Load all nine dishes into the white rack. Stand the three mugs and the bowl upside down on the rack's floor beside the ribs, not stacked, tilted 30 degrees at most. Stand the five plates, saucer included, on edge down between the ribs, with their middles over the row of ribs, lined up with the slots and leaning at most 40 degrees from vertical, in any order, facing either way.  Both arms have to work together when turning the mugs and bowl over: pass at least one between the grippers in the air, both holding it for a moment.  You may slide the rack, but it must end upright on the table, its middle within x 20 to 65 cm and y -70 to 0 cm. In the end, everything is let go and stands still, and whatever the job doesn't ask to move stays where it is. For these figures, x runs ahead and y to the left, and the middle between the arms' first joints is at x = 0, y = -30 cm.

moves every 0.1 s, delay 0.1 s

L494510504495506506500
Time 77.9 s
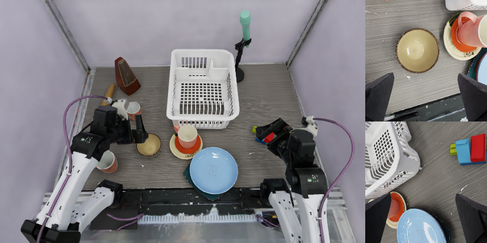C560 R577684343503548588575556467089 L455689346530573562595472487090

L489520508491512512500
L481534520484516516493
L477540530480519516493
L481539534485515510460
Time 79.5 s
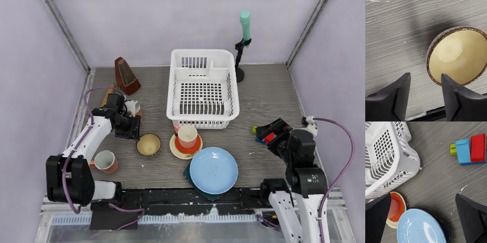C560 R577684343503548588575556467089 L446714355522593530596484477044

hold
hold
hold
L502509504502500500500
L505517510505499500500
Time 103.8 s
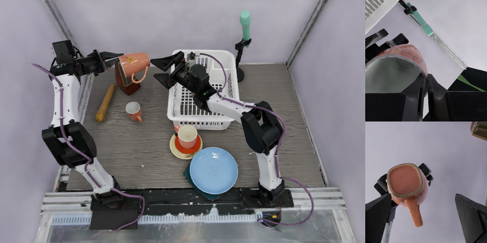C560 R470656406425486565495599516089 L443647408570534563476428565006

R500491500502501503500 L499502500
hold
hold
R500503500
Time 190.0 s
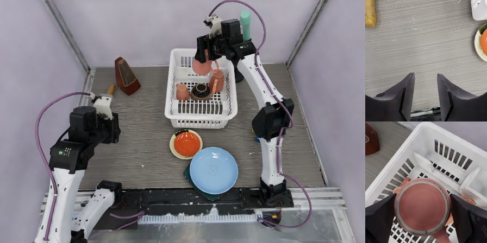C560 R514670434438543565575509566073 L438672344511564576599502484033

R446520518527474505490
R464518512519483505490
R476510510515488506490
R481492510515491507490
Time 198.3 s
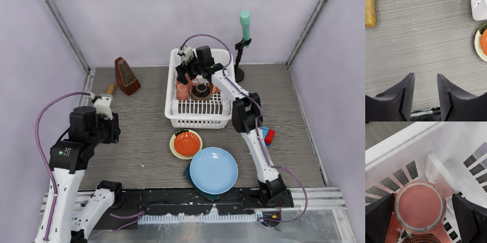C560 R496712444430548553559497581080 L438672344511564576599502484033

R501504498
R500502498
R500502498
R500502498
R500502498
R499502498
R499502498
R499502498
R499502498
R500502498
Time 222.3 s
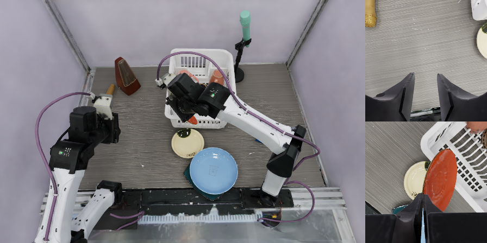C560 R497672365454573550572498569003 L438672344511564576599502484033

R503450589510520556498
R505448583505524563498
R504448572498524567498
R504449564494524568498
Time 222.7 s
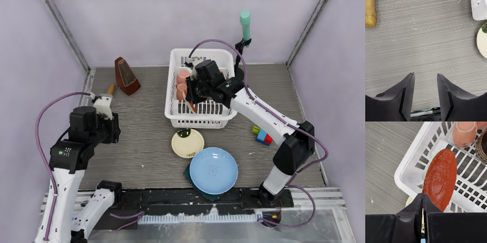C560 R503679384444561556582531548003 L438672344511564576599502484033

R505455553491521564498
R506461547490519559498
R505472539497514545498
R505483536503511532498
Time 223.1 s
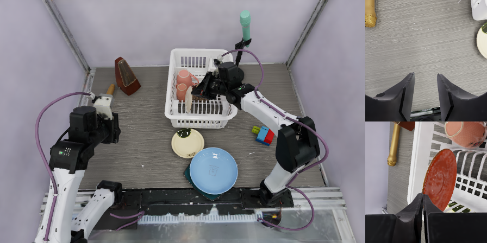C560 R510686396433546558560580506003 L438672344511564576599502484033

R500488528509507519498
R498488524512505511498
R497474523517503508498
R497464524519503506498
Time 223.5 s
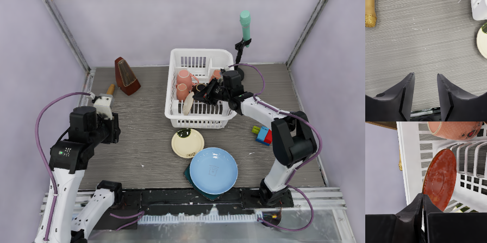C560 R510696396431545556551586494003 L438672344511564576599502484033

R498460525520503505498
R499460525520504504498
R499461524519504504498
R500462524519504504498
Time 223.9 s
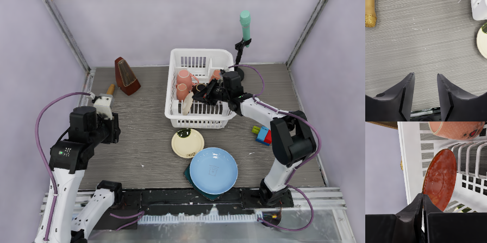C560 R510696396430543557549587495003 L438672344511564576599502484033

R500463523518504503498
R500466521517503503498
R500470518514503503498
R499473514512502502498
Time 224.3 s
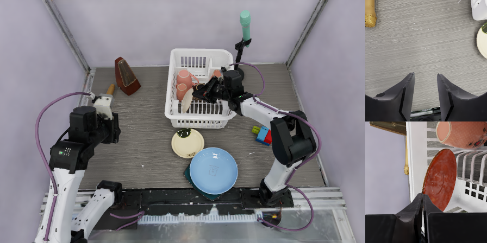C560 R510691400431537562548588500003 L438672344511564576599502484033

R499481509509501501498
R499489504506500501498
R500495500
R500499498
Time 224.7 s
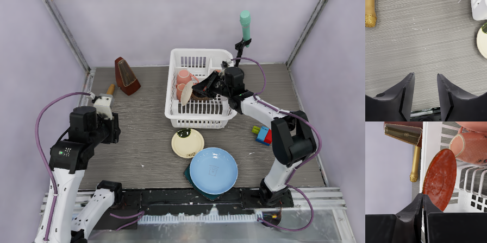C560 R510686403431531565546588507003 L438672344511564576599502484033

R500501497
R500502497
R500502497
R500502497
R500502497
R500502497
R500502497
R500502497
R500502497
R500502497
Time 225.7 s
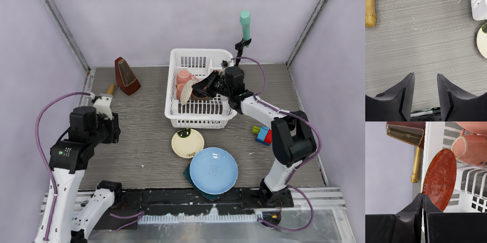C560 R510686403431530566546588508003 L438672344511564576599502484033

R500503497
R500504498
R500504498
R500503499
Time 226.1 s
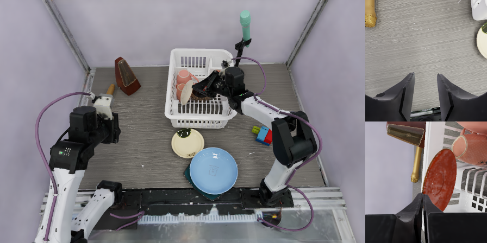C560 R510686403431530566546588508003 L438672344511564576599502484033

R500503499
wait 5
R505497497495500498498
R510493492491500497498
R515485492491500492498
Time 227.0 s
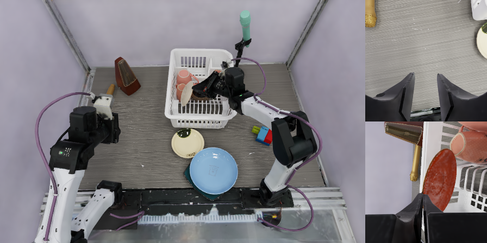C560 R510687402431533564547588505003 L438672344511564576599502484033

R517472496494500488498
R506477503499497483498
R496492506501494479498
R489511507500493481498
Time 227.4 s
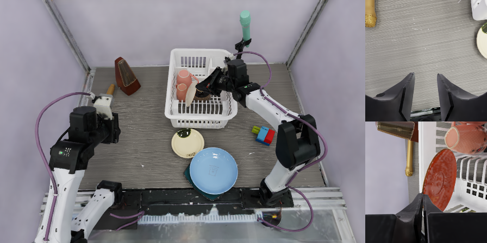C560 R514681401434543561555584501003 L438672344511564576599502484033

R485526509498494483498
R488531506497496487498
R494523504498498491498
R498509505500499494498
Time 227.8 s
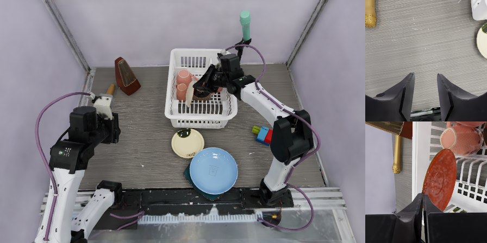C560 R511686402437553556566575503003 L438672344511564576599502484033

R498501507502500497498
R497500507502500497498
R497500508502500498498
R497500507
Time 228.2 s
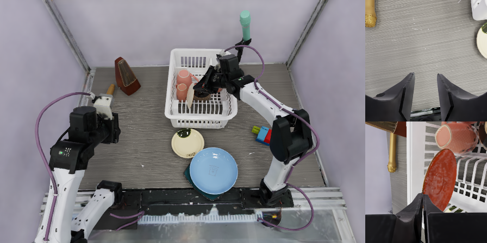C560 R511686402437553557567575504003 L438672344511564576599502484033

R497502504
R498504501
R499502499
hold
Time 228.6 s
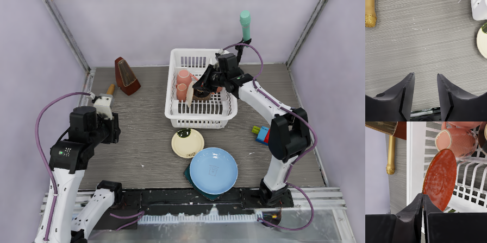C560 R510686403438554557568573505003 L438672344511564576599502484033

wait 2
R500504501
R500509503502500501498
R500512503
R500515502501500500498
R501519500
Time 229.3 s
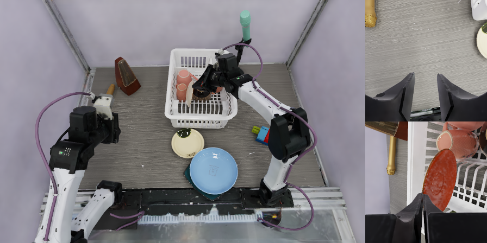C560 R510686404438552558567574506003 L438672344511564576599502484033

R502520499
R502521499498500498498
R501521499498501497498
R500520499499501496498
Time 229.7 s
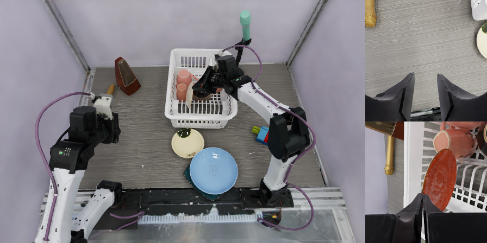C560 R510689404438553557568573506003 L438672344511564576599502484033

R499519498499501496498
R499518498499500495498
R499519498499500495498
R501524498498501492498
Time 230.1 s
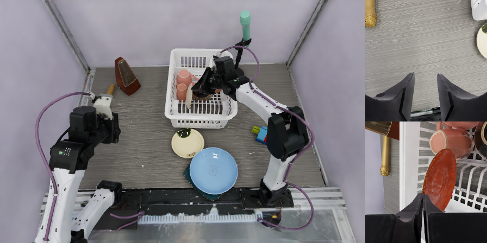C560 R509692404440555558570571506003 L438672344511564576599502484033

R502526498497502490498
R500528497497502486498
R498528497496502484498
R492519500498501486498
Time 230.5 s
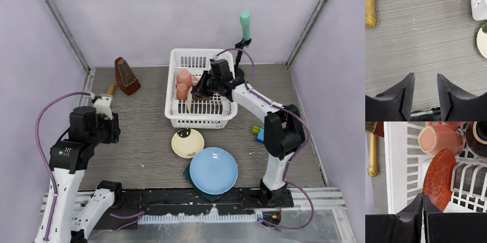C560 R508697403445561557576565504003 L438672344511564576599502484033

R489512501500500488498
R494507502500500492498
R498504501500500496498
R500503500
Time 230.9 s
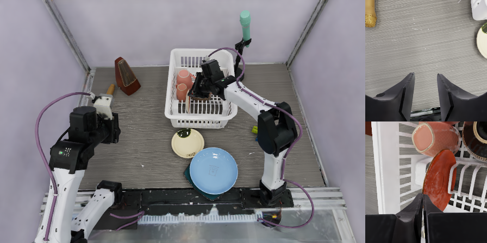C560 R505700404452567556583556504003 L438672344511564576599502484033

R499503499
R499503499500500499518
R499503499500500499518
R499503499500500499516
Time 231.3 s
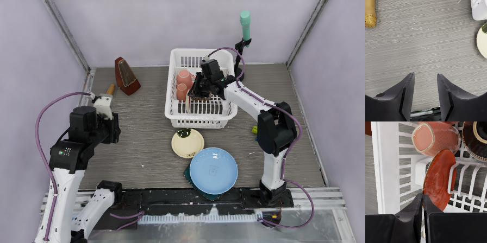C560 R505700404452567556583556504019 L438672344511564576599502484033

R500503500
R502503501
R503503502
R502502502
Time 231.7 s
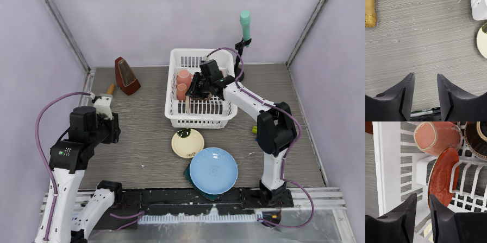C560 R504700403452567556583556505020 L438672344511564576599502484033

R502502501
R502502501
hold
hold
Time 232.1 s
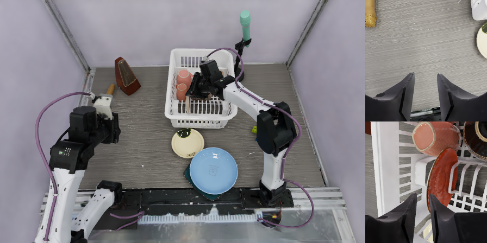C560 R505701403452567556583555504020 L438672344511564576599502484033

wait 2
R509493496498499499500
R517486493496499498500
R527479486497500490500
R537472480499502483500
R523465459504498474500
R508457442508494468500
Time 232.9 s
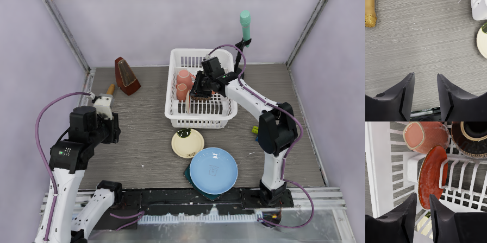C560 R510699402459573555588547503020 L438672344511564576599502484033

R488461427511488464500
R477471418511484461500
R480494420510485459505
R487509427510487458505
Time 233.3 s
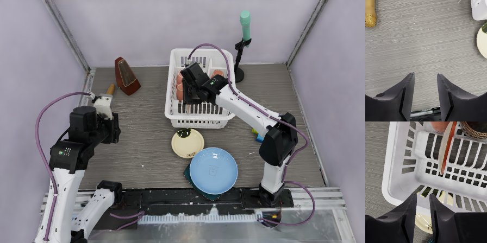C560 R498687378473576560596514525021 L438672344511564576599502484033

R490524436511488458506
R489537442512488457500
R488546446515486457500
R487547449517485458500
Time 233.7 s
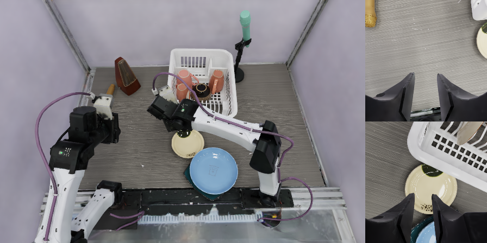C560 R489694359486576563589482541026 L438672344511564576599502484033

R486548454521482462500
R483548458523481465500
R493549472520483471500
R503551484516486476500
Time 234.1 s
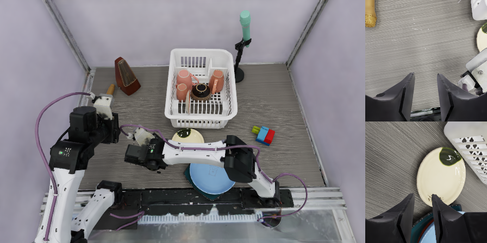C560 R478714339495567574562444555026 L438672344511564576599502484033

R519539502511493483500
R530525515508499487500
R525509516506502492500
R519500514505503495500
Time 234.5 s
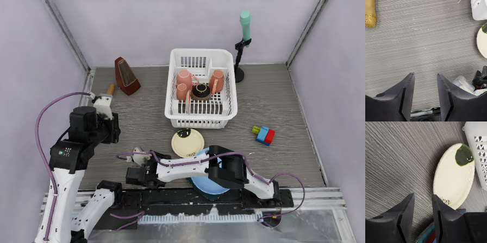C560 R482727337498564577550434556026 L438672344511564576599502484033

R514494510505502496500
R513494506504501496500
R514495505504501495500
R515495505504502495500
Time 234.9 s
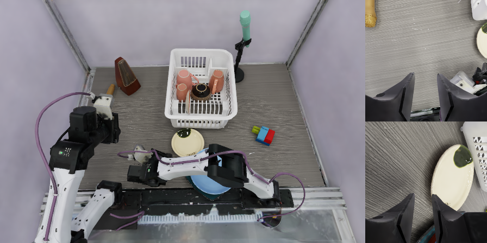C560 R481727339498563578551434555026 L438672344511564576599502484033

R514495504503502496500
R511495503502501497500
R508495502
R504494501
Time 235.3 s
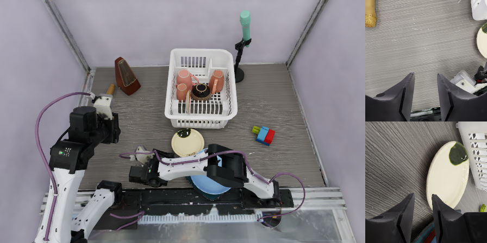C560 R484727340501561579548430553026 L438672344511564576599502484033

R500493501
R498494500
R498497500
hold
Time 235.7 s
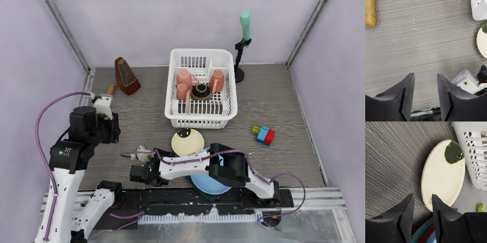C560 R485725340501560580548430552026 L438672344511564576599502484033

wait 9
R498508505500500502500
R497515511501499504500
R503522515501499504500
R511527516500499501500
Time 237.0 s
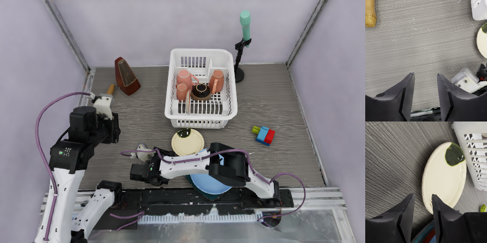C560 R486728342501560580550431552026 L438672344511564576599502484033

R514521514500499499495
R512514511500499500495
R506507505500498501495
R502504501
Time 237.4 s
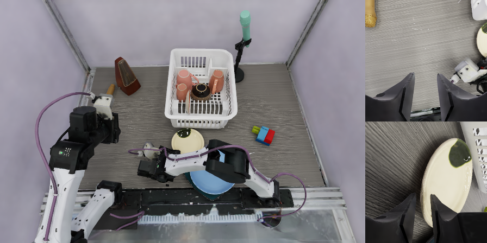C560 R491733346503560580549429551022 L438672344511564576599502484033

R500504500
R500504499
R498506497
R497507494
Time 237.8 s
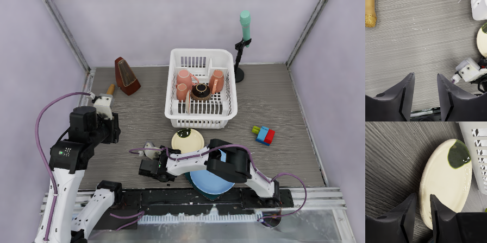C560 R491733347502559581549429551021 L438672344511564576599502484033

R497507494498499500487
R497507494498499500487
R498507496498499500491
R498507496
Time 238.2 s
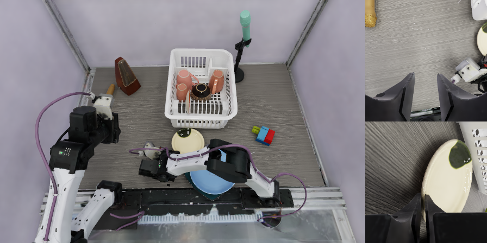C560 R491734347502559580549429551006 L438672344511564576599502484033

R498507496
R498507496
R499507497499499500495
R499507497499499500495
R499506497499499500495
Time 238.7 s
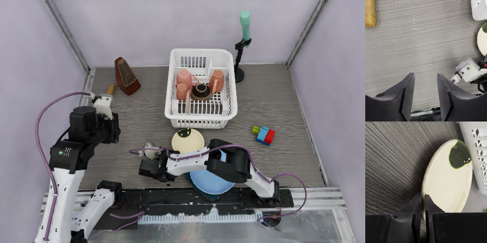C560 R491734347502559580549429551006 L438672344511564576599502484033

R499506497
R499506497
R499506497
R499505497
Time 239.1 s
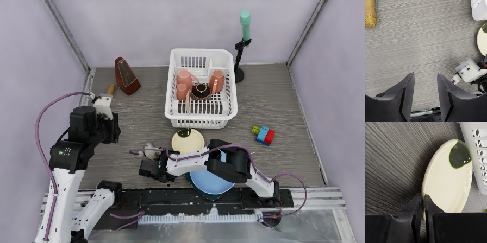C560 R491734346502559581548429551006 L438672344511564576599502484033

R499505498
R499505498
R498504498
R499504498
R499503499
R499503499
R499503499
R499503499
R499503499
R499503499
R499503499
R499503499
R499503499
R495498495498501499495
R492493491498502496495
R482487487498502497495
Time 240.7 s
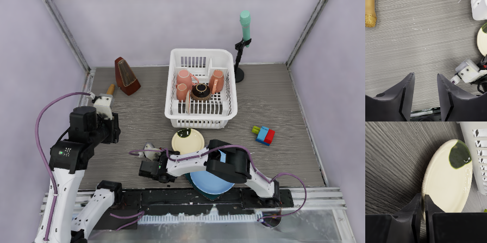C560 R490734346502558581548428551006 L438672344511564576599502484033

R475481484498501498495
R480466483498500498496
R488452486
R500435490500501496496
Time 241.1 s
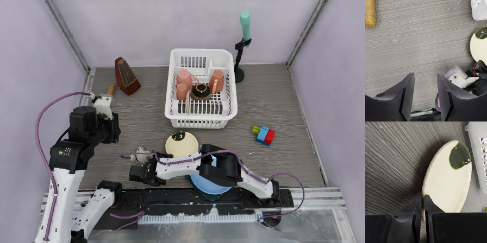C560 R481732340502562578548431554005 L438672344511564576599502484033

R509423494502501495496
R506424495495502503497
R502425496489503511497
R502418500481507522497
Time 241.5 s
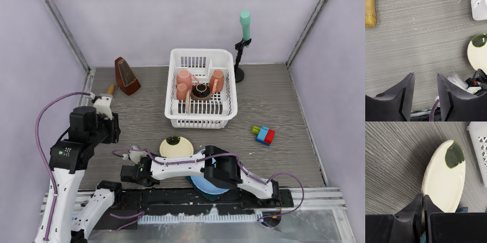C560 R477725335500570572552439559004 L438672344511564576599502484033

R501406504477510532497
R508393510477520540497
R514387512477528543497
R520384521491537543497
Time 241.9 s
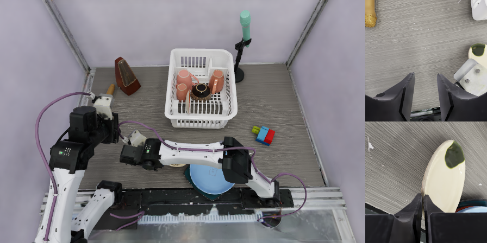C560 R474710332485585550574476563004 L438672344511564576599502484033

R523384529503544541497
R522390533516548537497
R520392537525550535497
R519398540530552535497
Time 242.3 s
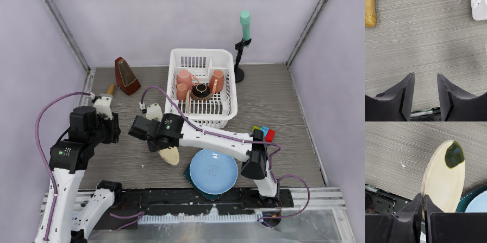C560 R472684338472578555595517524004 L438672344511564576599502484033

R519401539533553537497
R518406540534552540497
R518410542535552542497
R516415542536550544497
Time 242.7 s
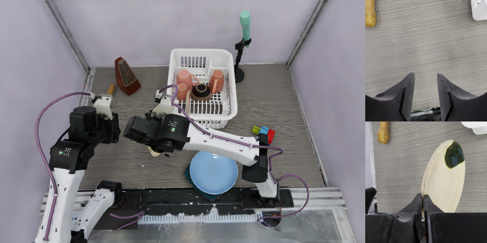C560 R469667342475559577589545494004 L438672344511564576599502484033

R515418540538548545497
R518428533541539527497
R519433526543532510497
R538452534531521482497
